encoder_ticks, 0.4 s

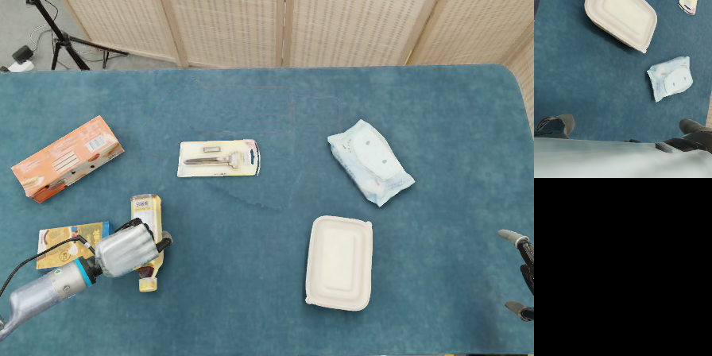R joints 3 -57 2 -97 -90 88 2, 313 -400 231, 37 39 -84, 84 24 48, 106, tips -25 74 128, -40 170 125, -35 78 85, -49 75 73, -66 69 67. L joints -40 -98 26 -31 99 82 13, 405 241 42, 52 8 -85, 15 -99 0, 64, tips -1 89 121, 18 145 139, 23 79 99, 39 77 85, 54 69 73. Camera 212 -23 867, 38 1 -93, 1 -100 0
2080,1405,2066,941,1020,3045,2070,106,-25,74,128,-40,170,125,-35,78,85,-49,75,73,-66,69,67,1593,929,2339,1696,3174,2983,2197,64,-1,89,121,18,145,139,23,79,99,39,77,85,54,69,73

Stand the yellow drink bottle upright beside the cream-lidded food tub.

2080,1405,2066,941,1020,3045,2070,106,-25,74,128,-40,170,125,-35,78,85,-49,75,73,-66,69,67,1593,930,2339,1694,3174,2983,2199,9,-2,92,119,18,141,139,23,79,99,39,77,85,54,69,73
